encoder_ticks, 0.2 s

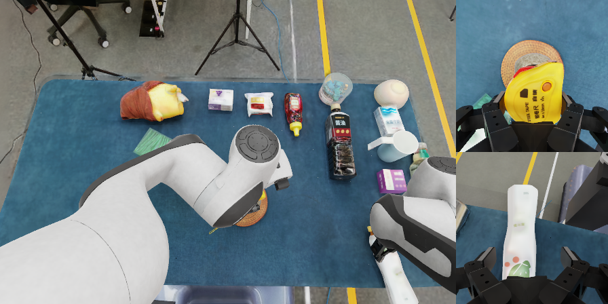R joints -37 5 12 -146 -24 125 111, 291 -451 102, -47 -13 -87, -29 96 1, 85. L joints -8 8 -27 -134 5 141 -13, 419 -42 150, -1 0 -100, -94 -33 1, 64. Camera 258 -5 857, 36 2 -93, 7 -100 1
1629,2101,2183,383,1779,3475,3313,85,1957,2139,1744,519,2110,3653,1900,64

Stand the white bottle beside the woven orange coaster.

1621,2125,2169,402,1745,3473,3328,85,1958,2135,1744,514,2109,3657,1901,24
